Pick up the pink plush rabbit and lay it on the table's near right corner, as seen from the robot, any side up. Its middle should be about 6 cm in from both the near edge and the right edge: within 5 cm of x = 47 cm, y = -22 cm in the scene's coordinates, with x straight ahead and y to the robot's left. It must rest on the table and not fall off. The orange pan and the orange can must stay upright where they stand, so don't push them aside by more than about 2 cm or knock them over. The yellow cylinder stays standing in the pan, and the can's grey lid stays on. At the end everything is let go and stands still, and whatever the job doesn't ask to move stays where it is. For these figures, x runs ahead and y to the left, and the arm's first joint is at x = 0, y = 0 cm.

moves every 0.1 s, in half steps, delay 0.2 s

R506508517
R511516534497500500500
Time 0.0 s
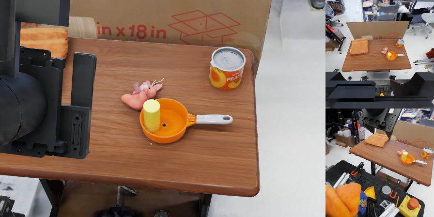C552 R470603321507565576599503489073

R518530564494500497500
R525546588492500497500
R535564609487500496500
R543570620484500493500
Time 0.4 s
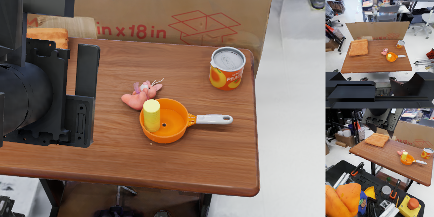C552 R471604327507566575599503489073

R547574628485500490500
R547576628485500490500
R549584621483502489500
R550590616480504489500
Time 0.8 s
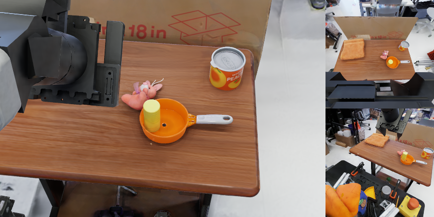C552 R476615346507572569599500490073

R549596601480504489500
R546600587479504490500
R539598557477502491500
R535592541477502494500
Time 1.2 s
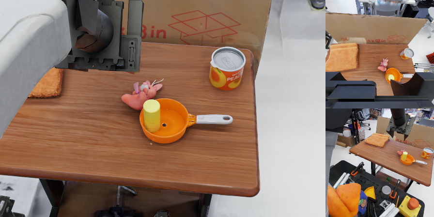C552 R481626368510574567599496489073

R527578519479502496500
R523566509482502496500
R517554492483502497500
R514544486484502498500
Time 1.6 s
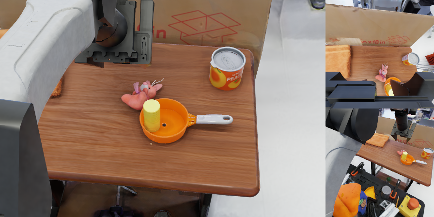C552 R485635378512576564599493489073

R513540482484502498500
R511540483486502497500
R511542483486502497500
R511544483484502498500
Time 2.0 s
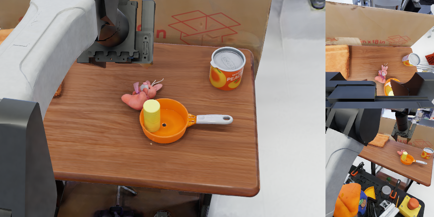C552 R485636379512576563599493490073

R509542483486502500500
R507532484489502500500
R503512492
hold
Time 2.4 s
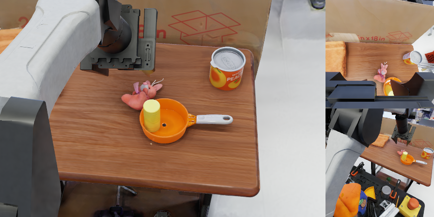C552 R487641378513580559599491489073

R499494501
R499494501
R497494503
R497494503
R497494503
R499494501
R497494503
R499494501
R499496501
R499496501
R499496501
R499496501
R499496501
R499496501
R499496501
R506510514
R511526526
R514544534499500501500
R514564531
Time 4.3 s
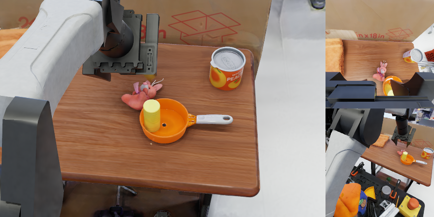C552 R487642377514580558599491489073

R514578520489500503500
R513574507487500504500
R513560504491500503500
R508548500493500501500
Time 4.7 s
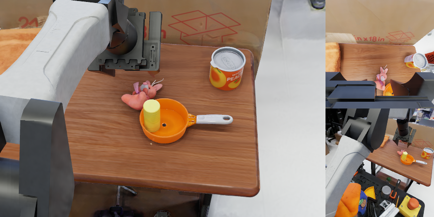C552 R489646383514580559599491489073

R507544501
R506548503
R507552504
R506546506
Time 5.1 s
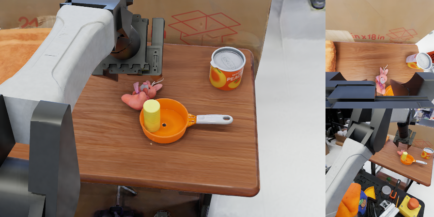C552 R489650383514581557599491489073

R507542507
R507542507
R507538507
R507534507
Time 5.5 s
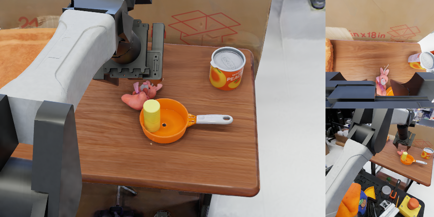C552 R489653383514581556599491489073

R507532504
R507530504
R507530504
R506530503
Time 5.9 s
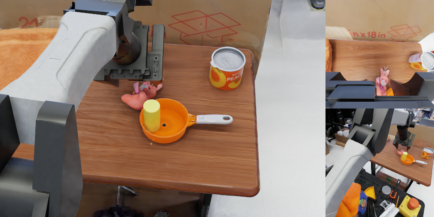C552 R489654384514581557599491489073

R504526501
R504516501
hold
R501492504
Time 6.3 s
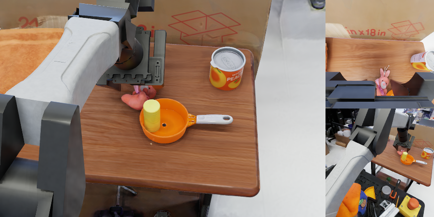C552 R490658384514582555599490489073

R499490504
R497492503
R499494501
R499494501
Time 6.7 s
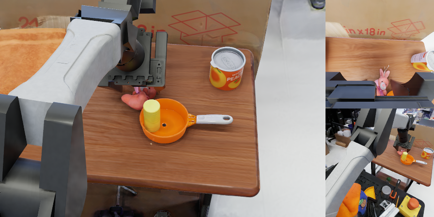C552 R491658384514582555599490489073

R499494501
R497496500
R499496499
hold
hold
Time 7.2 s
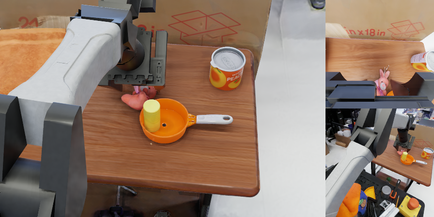C552 R491658384514582556599490489073

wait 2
R499498499499500501460
R499498499499500501460
R499498499499500501472
R499502496499500501493
R499506493497500500508
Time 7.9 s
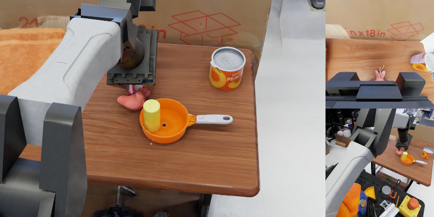C552 R491657385514581556599491489030

R500506494
R500506494
R500506494
R500506494
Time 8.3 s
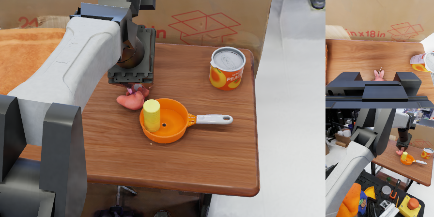C552 R491657385514581557599491489030

R499504496
R499504496
hold
hold
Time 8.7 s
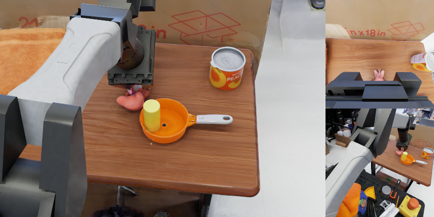C552 R491657384514582556599491489030

hold
hold
R500496503
R500496503
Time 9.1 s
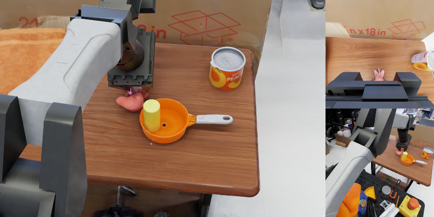C552 R490658384514582555599491489030

R500496503
R500496503
R500496503
R501496501
R500496503
R501496501
R500496503
R500496503
R500496503
R501496501
R501496501
R501496501
R500496503
R500496503
R500496503
R500496503
R500496503
R501496501501500501495
R501496501501500501495
R500496503501500501495
R501494501500500500495
R499484504500500500495
R497480503500500500495
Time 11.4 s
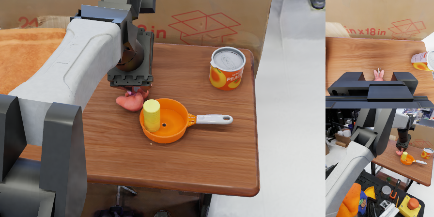C552 R490658384514582556599491489023

R494470500500500500495
R489468494500500500495
R499448482500508500508
R509420475503514500500
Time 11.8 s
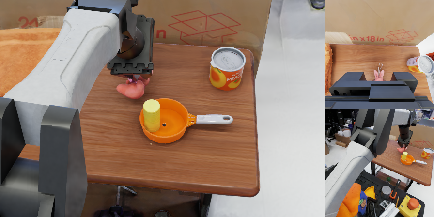C552 R491651386514579559599491489022

R539402451501526501500
R567394431499536501500
R598416409494546500500
R621448389489554500500
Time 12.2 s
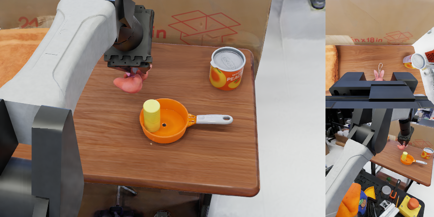C552 R491642383516580559599492485021

R625490376487554501500
R615522372486552503500
R605548382489540503500
R601554403497532500500
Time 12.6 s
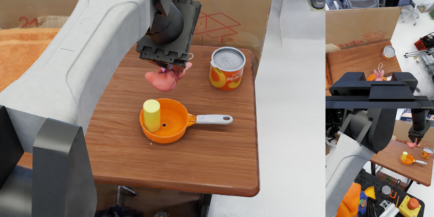C552 R510631368529580552592492462022

R587568431503520497500
R572576454507510496500
R545580483509502494500
R525580500509498494500
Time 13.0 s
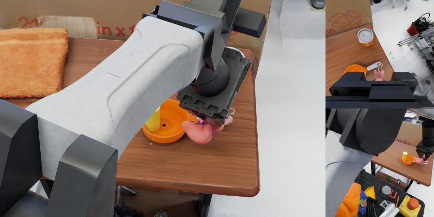C552 R525641349534585541584491447022

R513564513510496493500
R507558518510496496500
R506546514507498496500
R504540510
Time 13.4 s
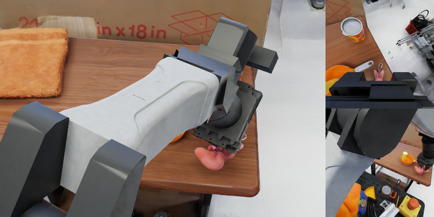C552 R530652346536583542584491446022

R499538504
R496538499
R494540494
R494540491494500503500
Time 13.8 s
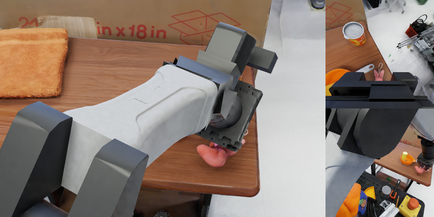C552 R531652348538580546584491446022

R493542490493500504500
R493542490493500504500
R493540490493500504500
R494534491494500503500
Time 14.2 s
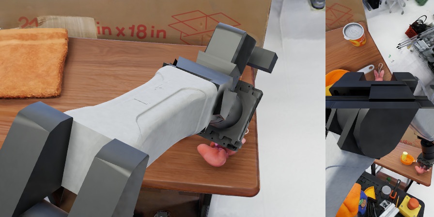C552 R531653349538580547584491446022

R496522496
R499508499
R501496504
R501494504
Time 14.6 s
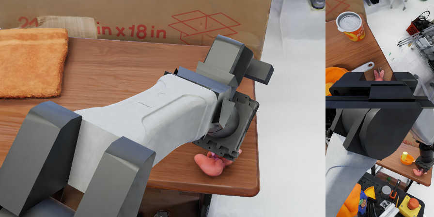C552 R530658347537582544584491446022

R500496503
R501496501
R500496503
R500496503
R500496503
R501496501
R501496501
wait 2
R501496501
hold
R501496501
hold
R500496503500500500540
R501496501500500500540
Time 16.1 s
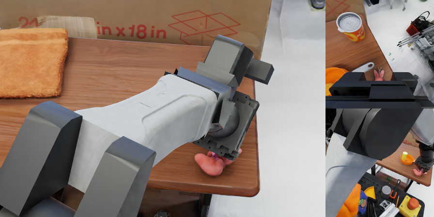C552 R530658347537582544584491446022

R499486499500500500540
R496480496499500501520
R489458489499500501506
R485434484
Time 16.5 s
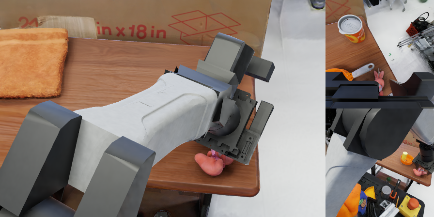C552 R530657348537581545584491446071

R476416473
R469394466
R469398466
R469420463
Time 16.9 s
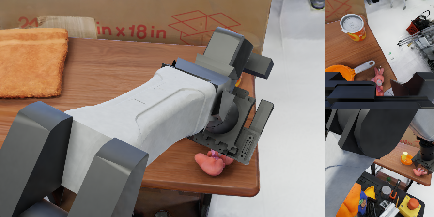C552 R528653346536583543584491447073

R475462466
R480496466493502504500
R485510470490502504500
R487508473491502503500
